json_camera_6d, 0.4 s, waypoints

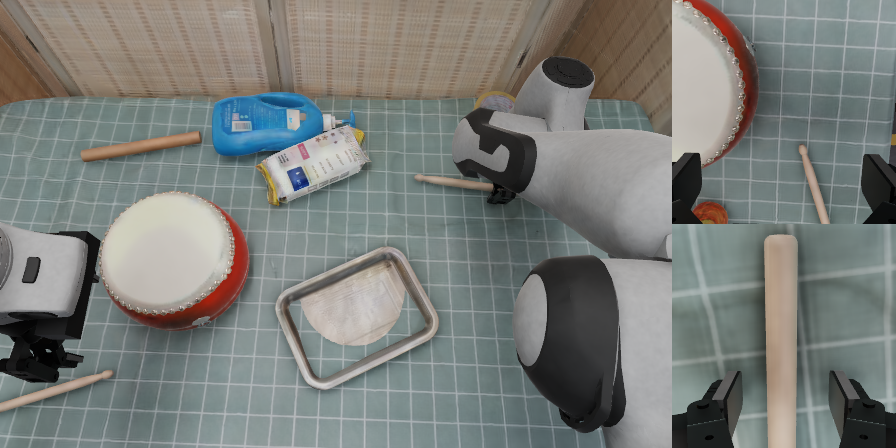R 314 -76 952, 0 40 92, -15 90 -40, 47. L -293 107 551, 3 38 92, 0 92 -38, 85. Camera 869, 0 -40 -92
{"right": {"position": [0.314, -0.076, 0.952], "rotation": [0.988, 0.140, -0.059, -0.152, 0.904, -0.399], "gripper": 0.047}, "left": {"position": [-0.293, 0.107, 0.551], "rotation": [1.000, -0.005, -0.025, -0.005, 0.925, -0.381], "gripper": 0.085}}

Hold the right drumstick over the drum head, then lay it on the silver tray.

{"right": {"position": [0.314, -0.077, 0.954], "rotation": [0.987, 0.146, -0.061, -0.158, 0.906, -0.392], "gripper": 0.047}, "left": {"position": [-0.293, 0.108, 0.551], "rotation": [1.000, -0.005, -0.025, -0.005, 0.925, -0.381], "gripper": 0.085}}
